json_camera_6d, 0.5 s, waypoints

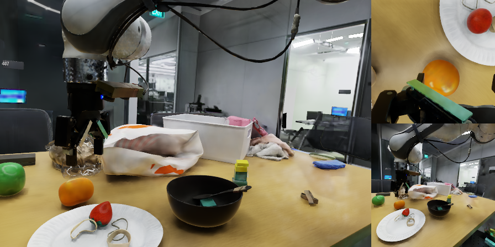R -222 82 527, -6 99 15, -24 13 -96, 84. Camera 279, 6 -99 -13
{"arm": {"position": [-0.222, 0.082, 0.527], "rotation": [0.968, 0.094, -0.231, -0.242, 0.127, -0.962], "gripper": 0.084}}

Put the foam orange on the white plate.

{"arm": {"position": [-0.251, 0.089, 0.546], "rotation": [0.899, 0.108, -0.425, -0.434, 0.088, -0.896], "gripper": 0.085}}
